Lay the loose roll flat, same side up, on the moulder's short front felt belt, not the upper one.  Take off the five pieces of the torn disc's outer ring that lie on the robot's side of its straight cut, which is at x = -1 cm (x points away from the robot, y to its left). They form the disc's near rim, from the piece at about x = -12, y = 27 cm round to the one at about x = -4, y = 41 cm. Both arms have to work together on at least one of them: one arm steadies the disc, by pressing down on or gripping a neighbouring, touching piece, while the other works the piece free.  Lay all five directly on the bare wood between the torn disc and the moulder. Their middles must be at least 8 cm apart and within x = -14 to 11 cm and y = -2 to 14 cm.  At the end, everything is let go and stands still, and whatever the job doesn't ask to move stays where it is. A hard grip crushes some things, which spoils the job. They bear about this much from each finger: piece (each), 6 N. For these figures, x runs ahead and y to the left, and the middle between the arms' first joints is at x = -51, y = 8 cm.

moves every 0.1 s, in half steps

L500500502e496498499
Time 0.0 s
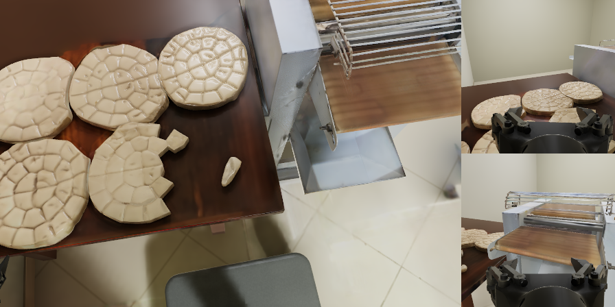C568 R619669313451526584586498551090e614669170 L397667277523525594597501476089e442688162

L497498508498504504500e481490494
L496498516495508507500e459476489
L495498524492510513500e444464483
L498502530488512515500e430452481
L501502536486516516500e413438485
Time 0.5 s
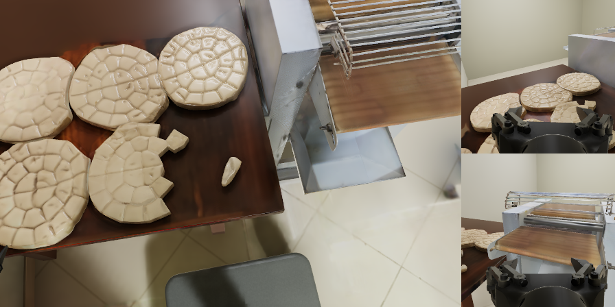C568 R619669313451526584586498551090e614669170 L396666282528534590594509468089e430679160

L504506545486520518500e403424490
L510514552484524518500e395412499
L519524557480526518500e392400512
L526532562479526520500e392392527
L538542563477528519500e396386541
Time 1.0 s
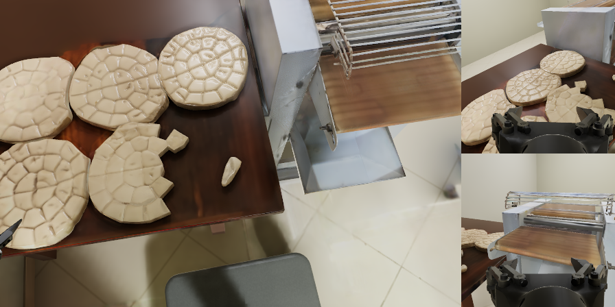C568 R619669313451526584586498551090e614669170 L400669295538550578584517449089e406658161

L549554561476530517500e404384560
L555564559476530515500e413386578
L562576554476530515500e424390593
L569586545476530515500e438398607
L574592536476528513500e451410617
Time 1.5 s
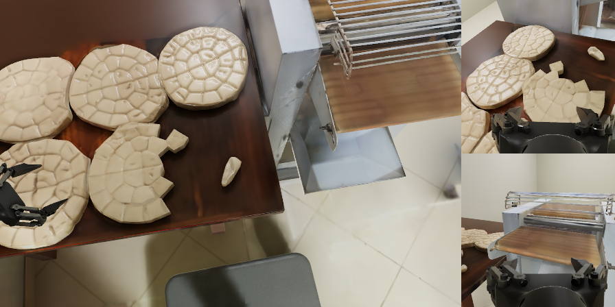C568 R619669313451526584586498551090e614669170 L417687311547571552562515423089e383628186

L575596528476526511500e466422623
L576598518479526509500e478436626
L575592512481524508500e490448624
L566586502483522510500e499458615
L561578498485520508500e507472604
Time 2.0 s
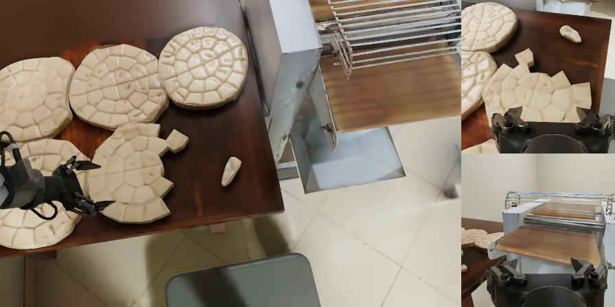C568 R619669313451526584586498551090e614669170 L436709316550582529543506410089e379613215

L555572493485516504500e511482590
L543558493489512505500e513488572
L529544492494510503500e510494552
L519526494496506501500e506496529
L504512497e502500512
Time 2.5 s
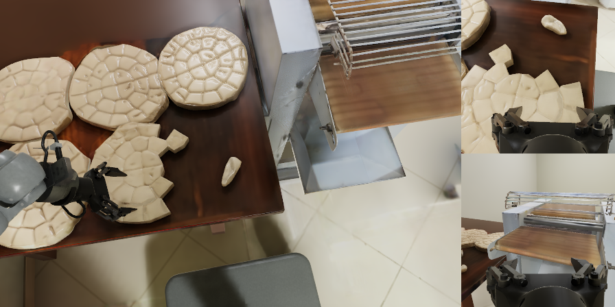C568 R619669313451526584586498551090e614669170 L444720314550585519534501406089e381611230

hold
hold
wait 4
R470504496503490490500
R440508492506480481500
R444508493504484484500
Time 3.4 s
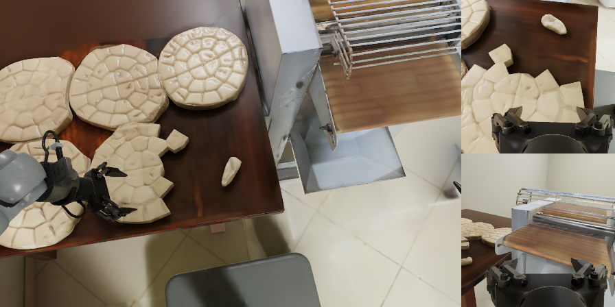C568 R614670312448527581583491556090e614668169 L444720314550585519534501406089e381611230

R444508493504484484495
R433510491505478478495
R444508493504482484500
R444508495504482482500
R434512494505478478500e520480501
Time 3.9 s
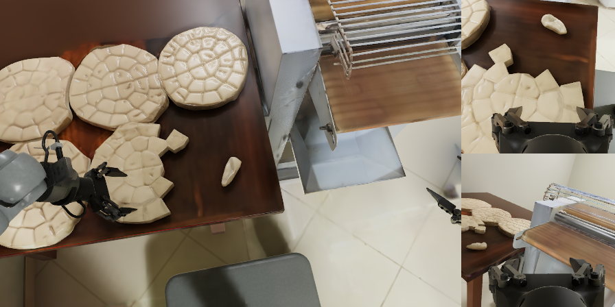C568 R601672311442533574571477566086e616667169 L444720314550585519534501406089e381611230

R442508495504482484500e520480501
R444510495504482482494
R434514494505478478494
R442508495504482484500
R442510497506482485500
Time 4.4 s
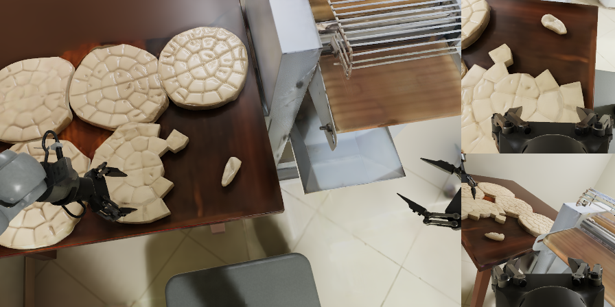C568 R586674309436540566554463575080e621663171 L444720314550585519534501406089e381611230

R434514496507478479500
R442510495504482482500
R442508497504482482495
R434516498507478479495
R442510497506480485500
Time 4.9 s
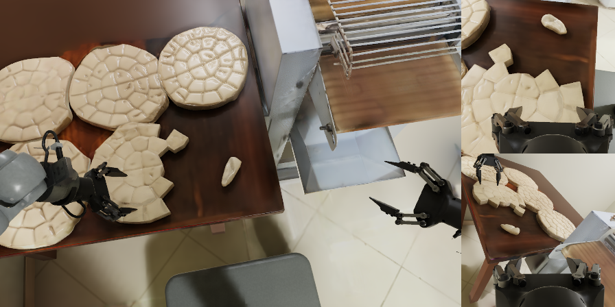C568 R571679309434549556532451581076e628661176 L444720314550585519534501406089e381611230

R442510499504480484500
R435516502507478479500
R442510499506480483500
R442512499504480484494
R435520502507478479494
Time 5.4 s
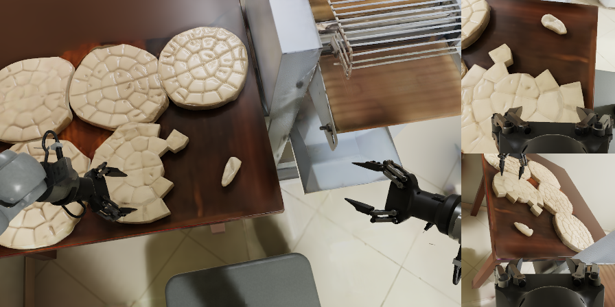C568 R558683310434557549511444582073e638658188 L444720314550585519534501406089e381611230

R444514499506480483500
R442516499504480482500
R437522506505478478500
R444516499504480482500
R445520501506478483494
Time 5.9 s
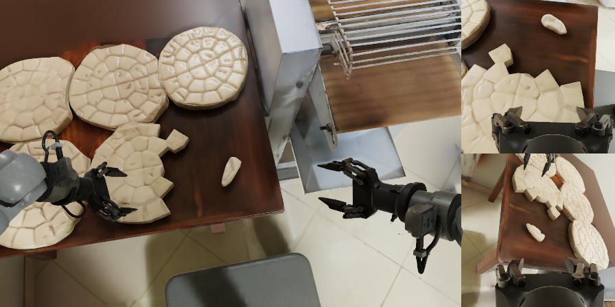C568 R546687311437565542491440580071e649652206 L444720314550585519534501406089e381611230

R439526506507476479494
R451522504505480480500
R455526506505478478500
R446534513507476477500
R463532509505480478500
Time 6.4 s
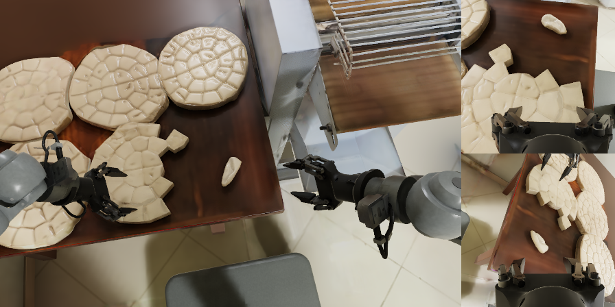C568 R530693314440572535469439573065e656622245 L444720314550585519534501406089e381611230

R471542508506478472495
R458546517506476470495
R466540510505478474500
R464540512505478478500
R459546523505478476500
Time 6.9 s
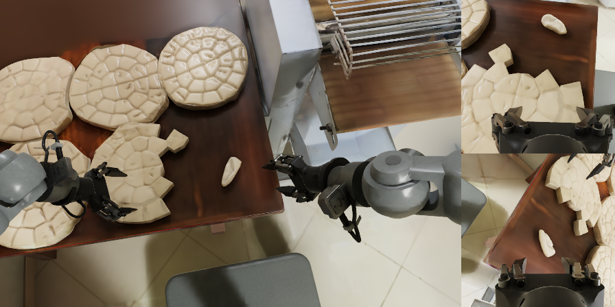C568 R522701318450581529446444563061e638593276 L444720314550585519534501406089e381611230

R465536520505482480500
R467538518504482482494
R471540524504482482494
R470538526506482483500
R480522514503490490500
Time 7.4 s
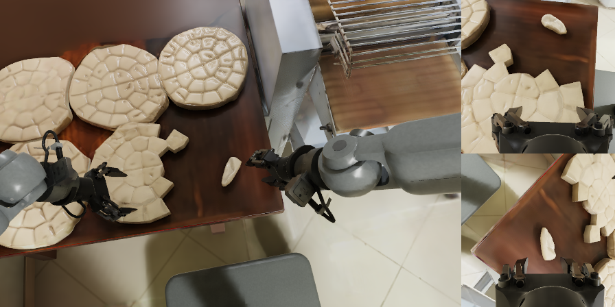C568 R514710324458587526430451552056e619587293 L444720314550585519534501406089e381611230

R487520510501492490500
R490520515503490490500
R488518515503490492500
R493516511501494492500
R493514511501494494500
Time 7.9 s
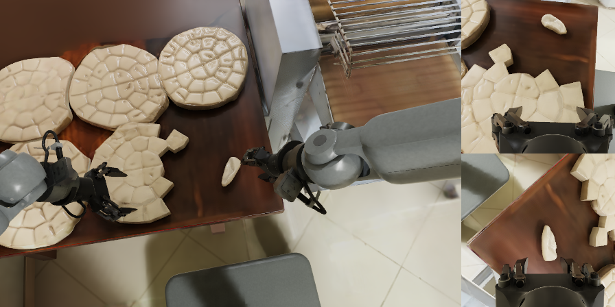C568 R512714327463589525423455546056e611587298 L444720314550585519534501406089e381611230

R491510509502494496500
R495510507502496496500
R495510505501496496500
R495510507501496496500
R493508507501496496500
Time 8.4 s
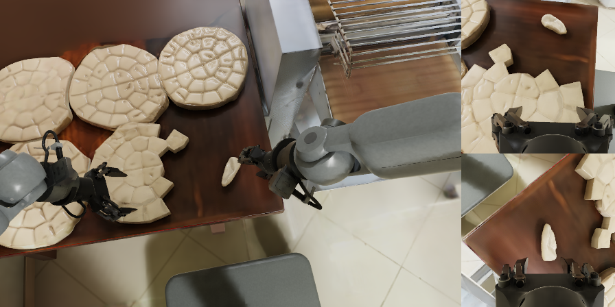C568 R511717329465590525420457543056e608587300 L444720314550585519534501406089e381611230

R496504503e485494506
hold
hold
hold
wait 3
R481524504
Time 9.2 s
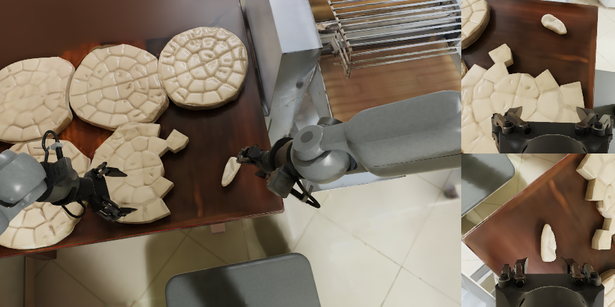C568 R510717330465590525420458542056e605587301 L444720314550585519534501406089e381611230

R463546507
R455558504
R467548502
R480538501
R487528504
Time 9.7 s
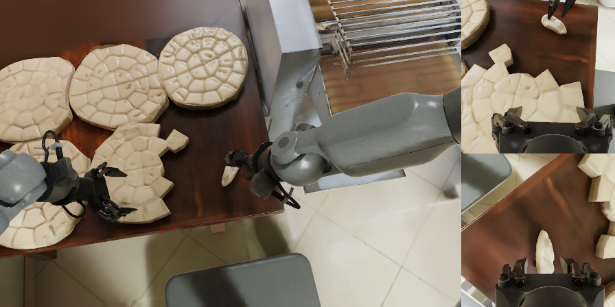C568 R503728331465591525420458542056e596594308 L444720314550585519534501406089e381611230

R489524505
R492518503502500500484
R494518501500500500484
R496512499500500500476
R496504499500500500484
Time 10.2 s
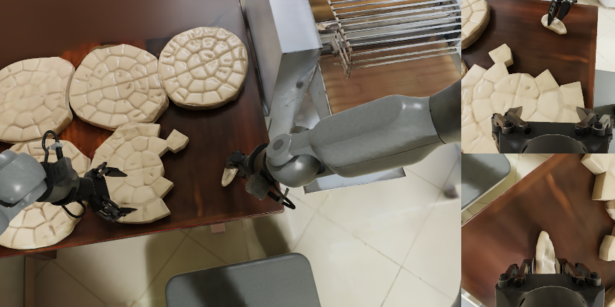C568 R502732333465590525420458542034e594597309 L444720314550585519534501406089e381611230

R498500498500500500490
hold
hold
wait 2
R498492498
R500486498
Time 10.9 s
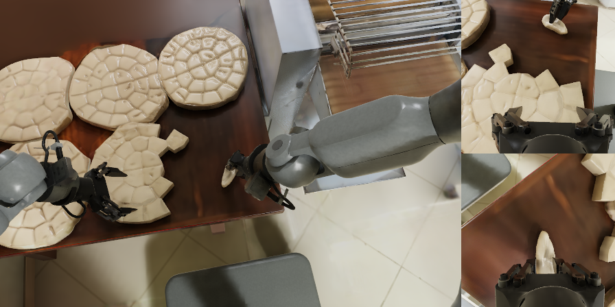C568 R502731332466591525420458542028e593597309 L444720314550585519534501406089e381611230

R502446500500504500500
R504410502500508500500
R503388506504510502500
R511388507504510502500
R520392503502510502500
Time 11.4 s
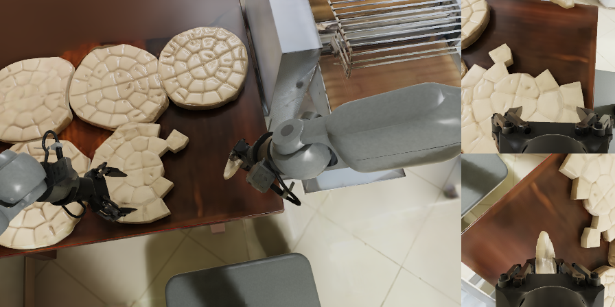C568 R505710331468591526423459549028e601584302 L444720314550585519534501406089e381611230

R522390505502512502500
R528394502502512502500
R532394502504510502500
R540398501504510502500
R542398501504512502500
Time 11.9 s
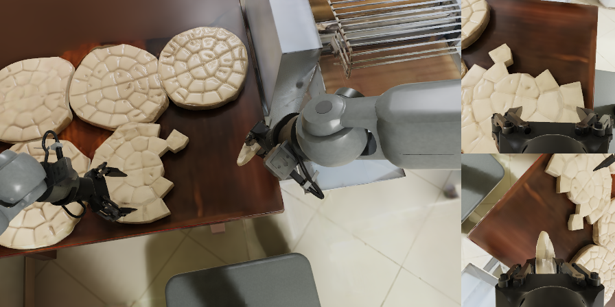C568 R514686330471591529428459556028e614573288 L444720314550585519534501406089e381611230

R548402500504512502500
R551404498504510502500
R530440500502506502500
R507474505
hold
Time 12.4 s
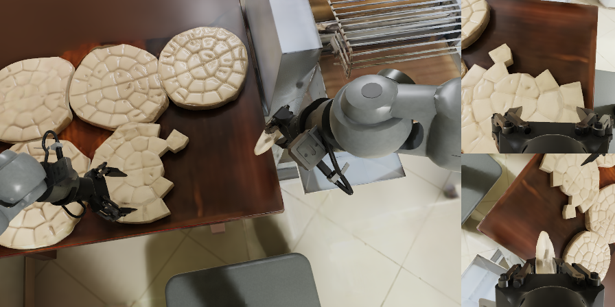C568 R521672329472591532431458559028e624570277 L444720314550585519534501406089e381611230

hold
hold
R509498507502504500500e503498494
R536500521502510498500e510494481
R570500539502516496500e520490466
R602500551502524496500e531488449
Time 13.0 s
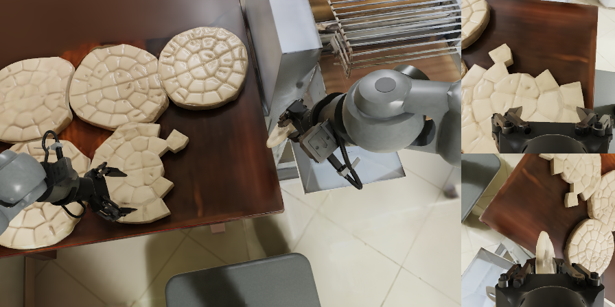C568 R531673334476591535436459564028e627569272 L444720314550585519534501406089e381611230

R629496561504532497500e538490438
R644496559504536499500e541494429
R651496549502536500500e542498425
R650500537502536502500e542506425
R642504524501536504500e541512431
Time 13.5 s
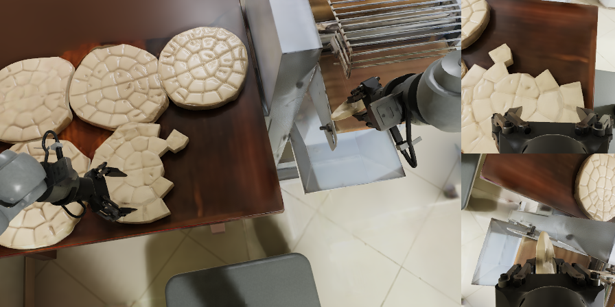C568 R567673345489590541457458580028e636568256 L444720314550585519534501406089e381611230

R624510512499532504500e536516438
R600510505499524506500e529516449
R572510501499518506500e521514460
R544506502499512504500e513510475
R518502502e505506491
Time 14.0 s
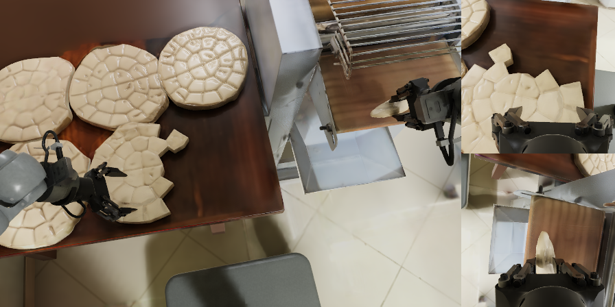C568 R586676346493591542473458586028e642571246 L444720314550585519534501406089e381611230

R506500501
hold
hold
hold
hold
R499508508 L502506502500500500460
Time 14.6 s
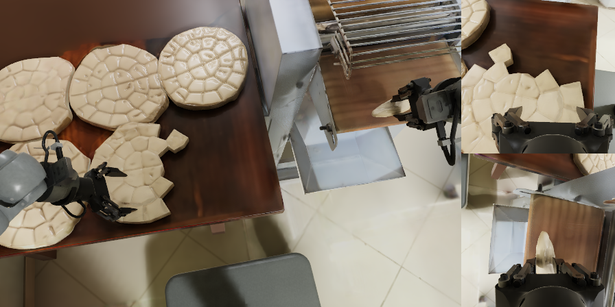C568 R586676346493591542473458587028e642571245 L444720314550585519534501406089e381611230

R498516518 L501510504500502500460
R495520522 L503512504500502500460
R495522522 L503512504500502500460
R496516516e503516523 L504508502500502500460
R498518514e505518521 L508514503500500500466
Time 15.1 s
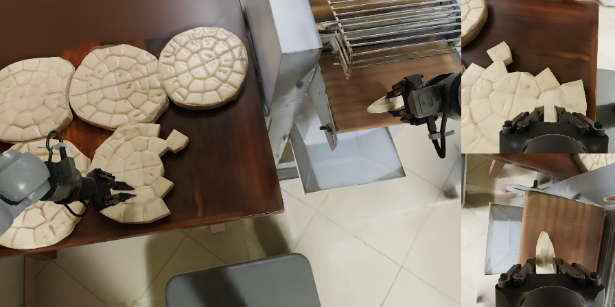C568 R585680351493591542473458586028e641573251 L445723315550585518533500406018e382611233

R496520514 L511520505500500500482
R499516508 L512514502
R500510502 L512510504
R500506502 L513512506
R500506502 L514512504
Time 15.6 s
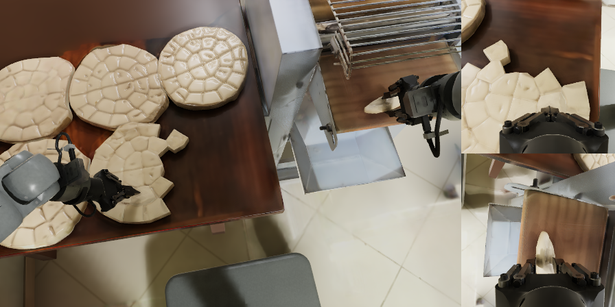C568 R585683352493591542473458587028e642575254 L447727316549585518533500406000e383612237

R500498500500500498522 L511512505
R500492498500500498522 L509512505
R500492498502500500515e507506493 L506508503
R501490496e507508491 L504502502
R501492492
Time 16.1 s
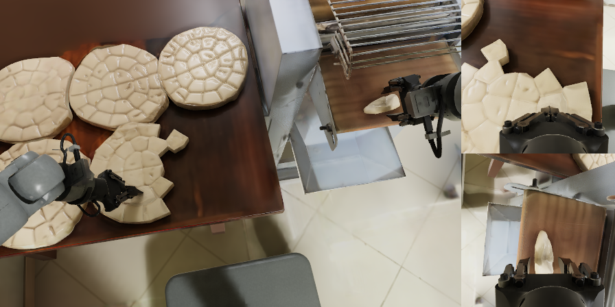C568 R585681352493590543473457586048e642575252 L449729316549585518533500406000e384613239

R501488494 L504500502
R499490494 L502500500
R499490494 L502500500
R501492494 L502502500
R501492494
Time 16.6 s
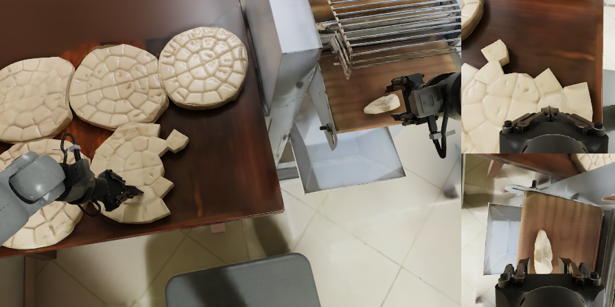C568 R585679351493590543473457586048e643575250 L449729316550585518533500406000e384613239

R501492494
R499492494
R499490494e507508495
R499490494e507510495 L502502500
R499490496
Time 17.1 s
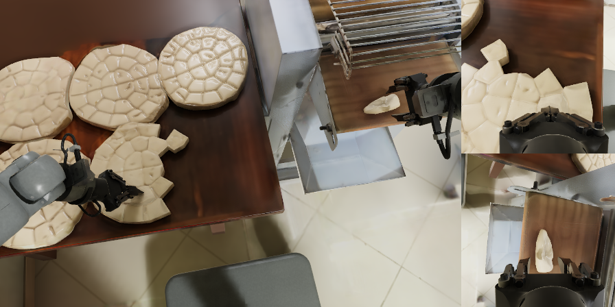C568 R586677350493590542473458586048e644575249 L449729316550585518533500406000e384613239

R499490496
R499492496 L500502500
R499496496
hold
hold
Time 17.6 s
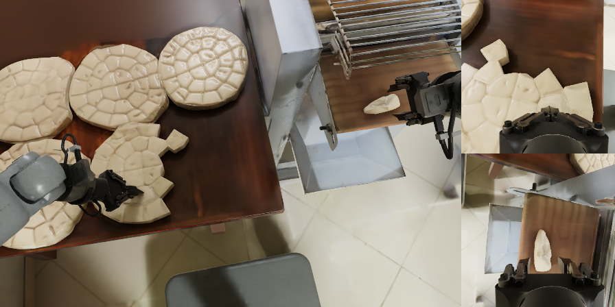C568 R585675349493590543473457586048e644575247 L449730316550585518533500406000e384613239

hold
R476498481494498503500
R452494464491498505500
R450490465493496505500
R448492463493494505500
R445490461491496507500
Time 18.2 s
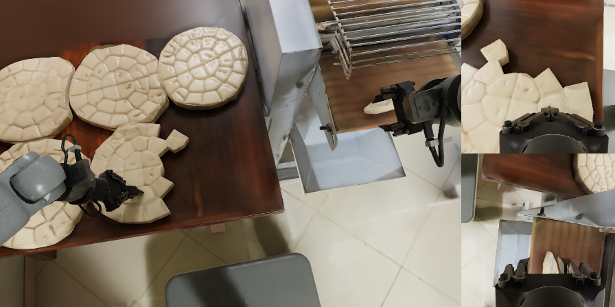C568 R576674342488592537473461588048e643574248 L449730316550585518533500406000e384613239

R448490463493496507500
R441470460491496507500e480468497
R428448448489494509500e471456492
R424432450491492507500
R424432450491494509500
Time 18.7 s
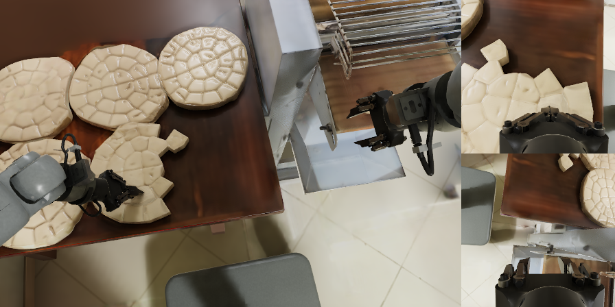C568 R557664328478594525473469591048e639568247 L449730316550585518533500406000e384613239

R455458472496496503500
R486484496e487482494
Re493488495
hold
hold
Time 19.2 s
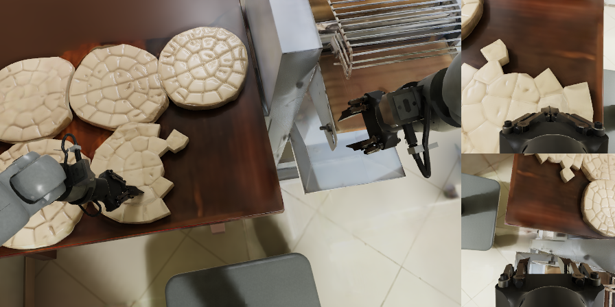C568 R554660325477594524472470591048e636564247 L449730316550585518533500406000e384613239

hold
R498500504e498498502
R491508511e488492515
R480518518496498499500e473484535
R466530526492496499500e459476555
R452544532492496501500e442476575
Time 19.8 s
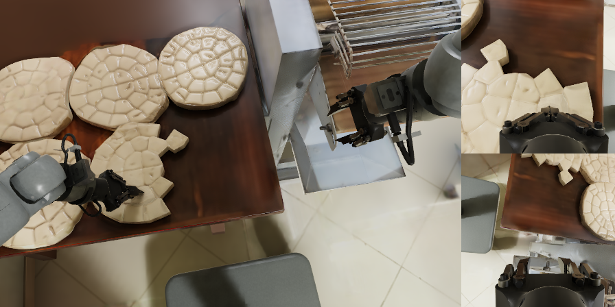C568 R548664330476595522471472591048e630562255 L449730316550585518533500406000e384613239

R435560532490494501500e430480592
R416576528488490500500e415490610
R394592523485488504500e404506623
R374608508481488508500e395526630
R358620490479488509500e391548631
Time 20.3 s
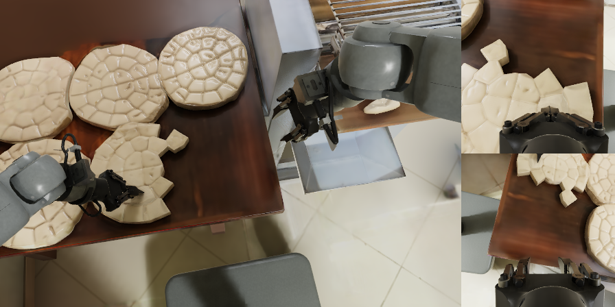C568 R522683337468594509466480592048e609563281 L449730316550585518533500406000e384613239

R341628468478486513500e387570627
R331632446476488517500e388588617
R332628426475490519500e392602601
R336618413475492521500e399610584
R345602402473494521500e407610567
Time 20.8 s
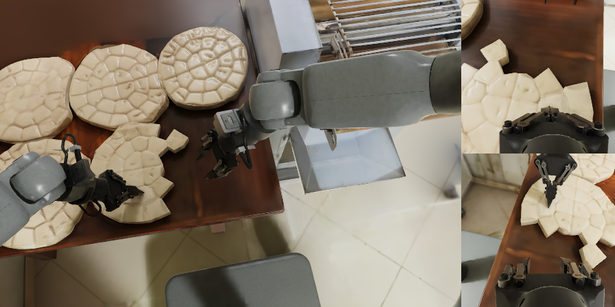C568 R485709325453588491461489592048e586582305 L449730316550585518533500406000e384613239

R365584402475498519500e419604548
R388566413480500516500e435590534
R416546429483500510500e453572522
R447526455489500507500e470546510
R476512479e487520504
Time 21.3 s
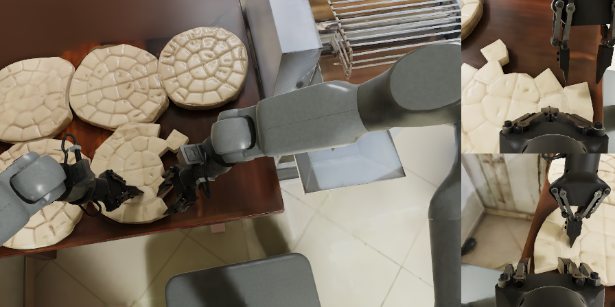C568 R459723307443579477462499592048e572602313 L449730316550585518533500406000e384613239

R495504493
hold
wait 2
R487514494
R475528489
R476530485
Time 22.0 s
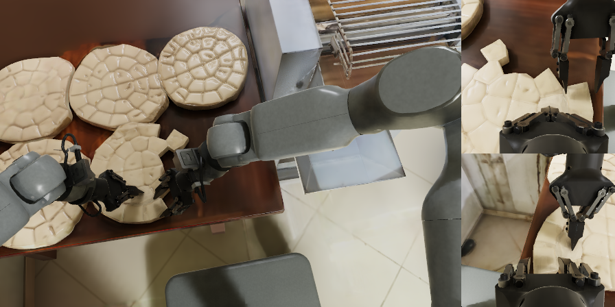C568 R457727306443579477462499593048e569605314 L449730316550585518533500406000e384613239

R482524486e501546506
R485518492e513548506
R487514492
R494508497498500500485
R498504500500500500485
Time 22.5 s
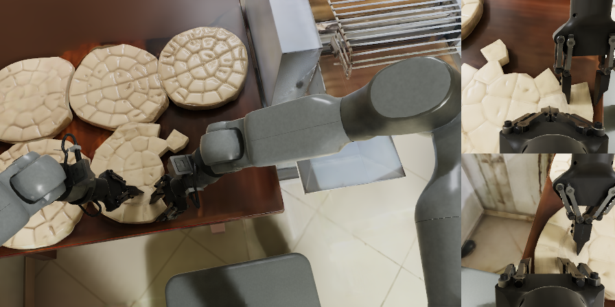C568 R454730305443579477462499593041e569612315 L449730316550585518533500406000e384613239

R498502500500500500489
R501502496
R501502496
R501502496
hold
R504490497
R506480497
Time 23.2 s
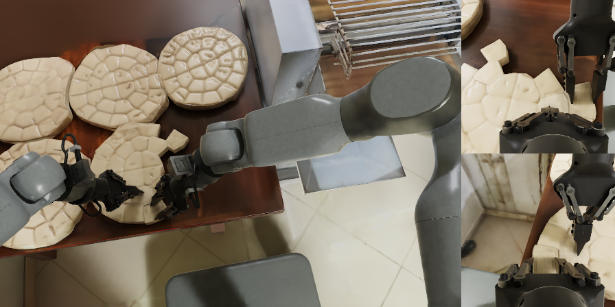C568 R454730304443579476462500592035e570611315 L449730316550585518533500406000e384613239

R516448500e545484498
R525420507e561468494
R515438510
R504474513
R501494504
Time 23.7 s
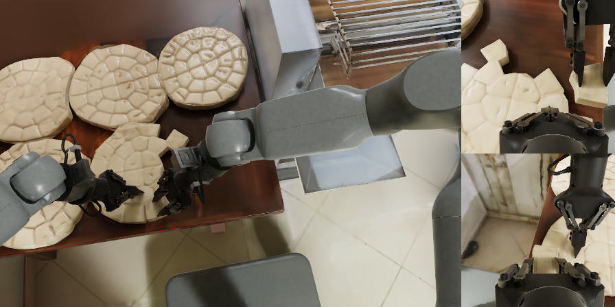C568 R457720304443579476462500592035e577607314 L449730316550585518533500406000e384613239

R501496504
R499496504
R499496506
R499498504
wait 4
R507500509500506500500e508494499
R524498535499520504500e527482495
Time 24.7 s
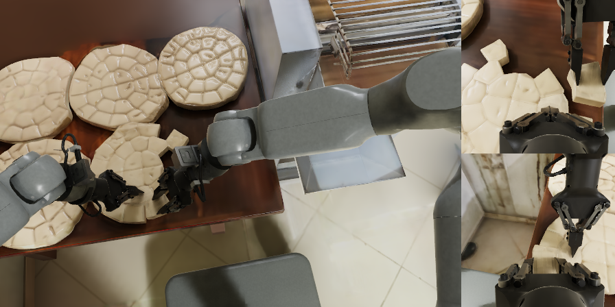C568 R457719306441578479466499594035e579606313 L449730316550585518533500406000e384613239

R554500567499540504500e550466488
R592502600499558504500e571454481
R626502619499572504500e586448473
R661508629498584500500e591448465
R685512616497586496500e588454461
